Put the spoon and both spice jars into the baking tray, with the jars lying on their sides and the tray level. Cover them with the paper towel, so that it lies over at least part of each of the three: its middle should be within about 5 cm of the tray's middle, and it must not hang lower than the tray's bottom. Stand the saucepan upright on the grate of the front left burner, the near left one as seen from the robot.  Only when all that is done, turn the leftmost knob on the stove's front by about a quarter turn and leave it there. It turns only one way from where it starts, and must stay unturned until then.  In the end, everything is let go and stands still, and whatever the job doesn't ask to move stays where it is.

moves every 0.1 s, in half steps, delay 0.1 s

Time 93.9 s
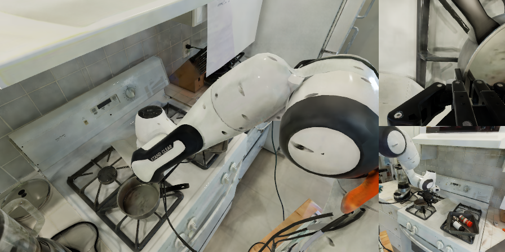C546 R462687354487599497448490415004e552553307

R483506506499498506496
R481508508499498506496
R479510509499498506496
R477510509497498506496
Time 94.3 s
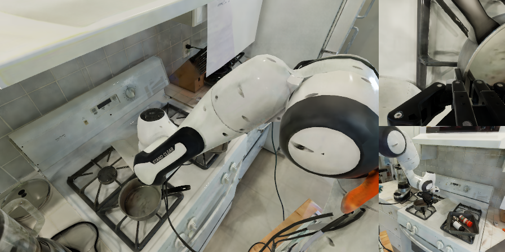C546 R464689353487599497448491415004e552553307

R475506511497496506496
R475506511497496506496
R475506511497498506496
R475506511497498504496
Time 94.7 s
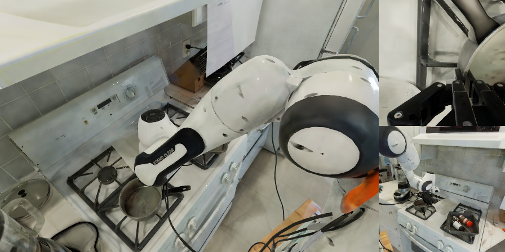C546 R463689353486599497448491415004e552553307

R475506509497498504526
R475506509497498504526
R477504511497498504524
R479504511497498504515
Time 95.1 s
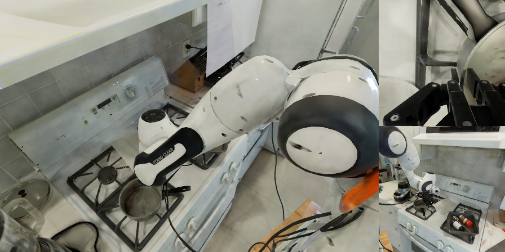C546 R463689353485599497449490415019e552554308

R485502508498500502507
R493502505
hold
hold
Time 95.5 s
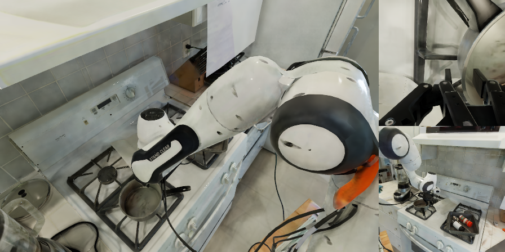C546 R460690355484599496449488415030e551555310

R504496498
R504496498
R504496498
R504496498
R504496498
R504496498
R504496498
R504496498
R504496498
R504498498
R506498497
R506500497
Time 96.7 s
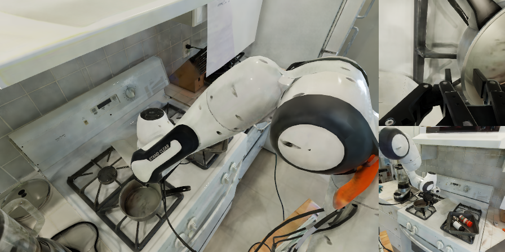C546 R460689355484599496449488415030e551555310

R506500497
R506502497
R504500498
hold
hold
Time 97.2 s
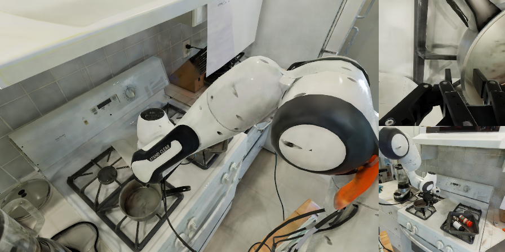C546 R460689355484599496449488415030e551555309

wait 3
R500480500
R500458500
R498422504
R497394508
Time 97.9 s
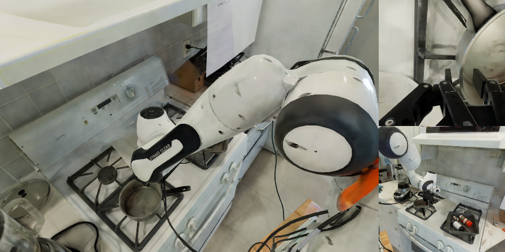C546 R461687354485599496449488415030e552554308

R490396554502506498500
R486412598501512494500
R483450643501518492500
R479486676503522488500
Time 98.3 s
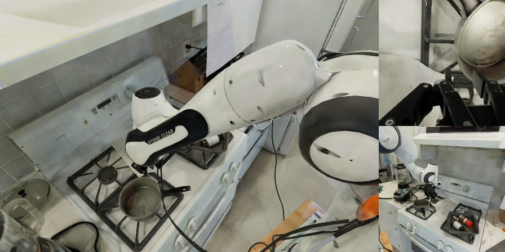C546 R461669362486599498445491417030e556552306

R473514689500522486500
R463530692500522486500
R457544689500522486500
R456552685500522486500
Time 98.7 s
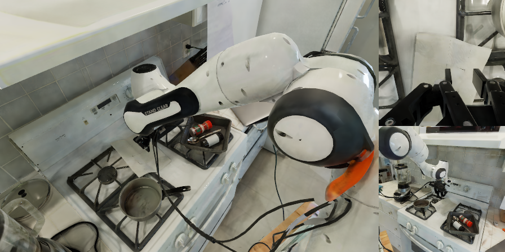C546 R461668384492600500436495423030e551557314

R458560666501518488500
R460564650503516490500
R466562621503512492500
R472554598501510494500
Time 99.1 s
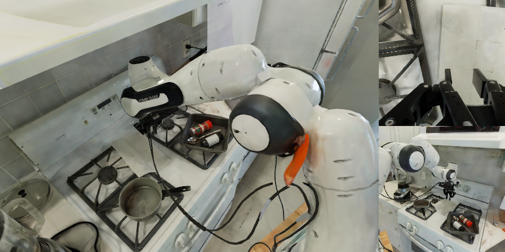C546 R458673405498600501429499430030e543569326

R476540567502506496500
R482528547
R488520532
R491516525
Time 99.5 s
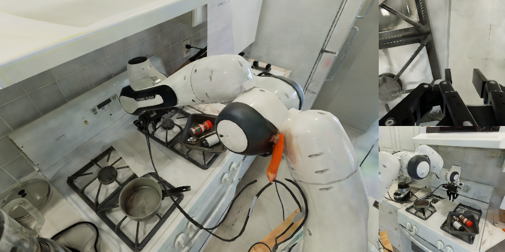C546 R455677412499600501426500433030e538577331

R494514521
R494516521
R496516517
R495514513
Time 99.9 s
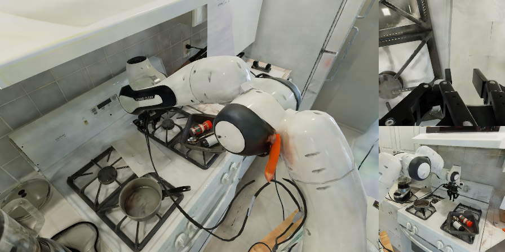C546 R455678414500600501426501433030e538579332

R497508508
R498500504
R500496500
R502494498
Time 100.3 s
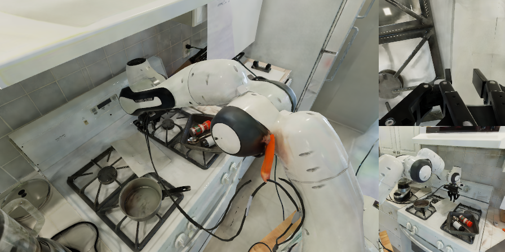C546 R454680415500600502426501433030e537581333

R504496498
R503498496
R503498496
R503498496
R503498496
R503498496
R503498496
R503498496
R503498496
R503498496
R503498496
R503498496
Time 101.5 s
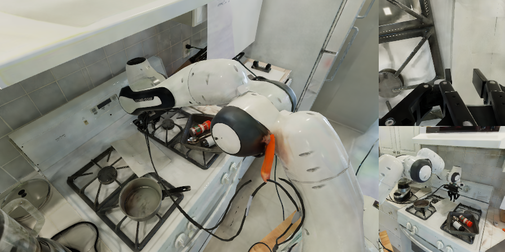C546 R454679415500600502426501433030e537581333

R502500498
hold
hold
hold
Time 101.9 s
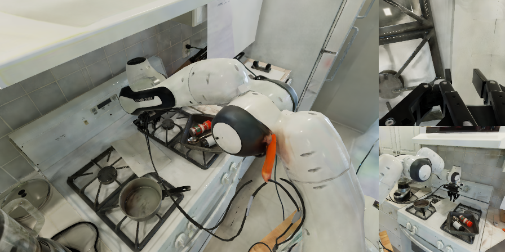C546 R455679415500600502426501433030e537580333

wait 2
R496528502
R496556500500502500500
R494584503
R489598505
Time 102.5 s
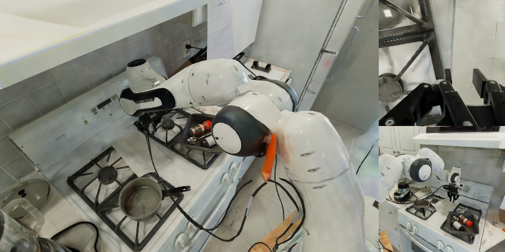C546 R455682414501600501426501433030e537581333

R487598508
R485584510502504502500
R485568512
R486552514
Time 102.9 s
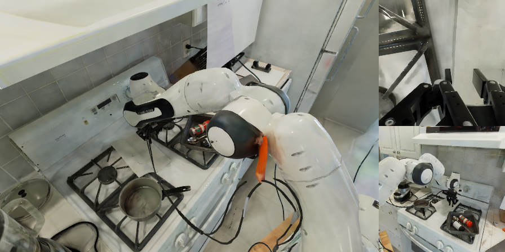C546 R456696413502600500426501433030e535585335

R486542514
R486536514
R486534514
R486530514
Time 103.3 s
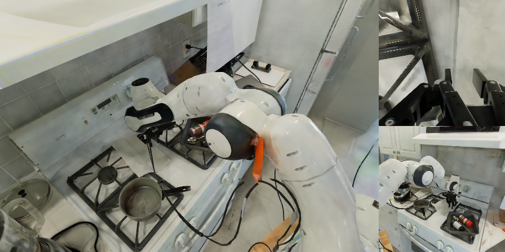C546 R456700413502600500425501433030e534587336

R486528514
R486526516
R486524516
R486524516
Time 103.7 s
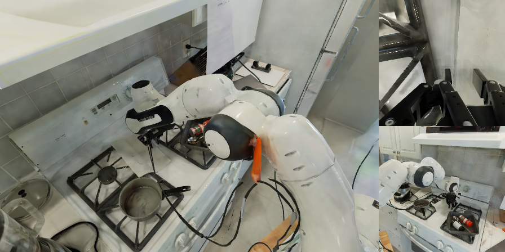C546 R456702413502600500425501433030e533589336

R486524516
R486522516
R486518516
R486516516504502503470
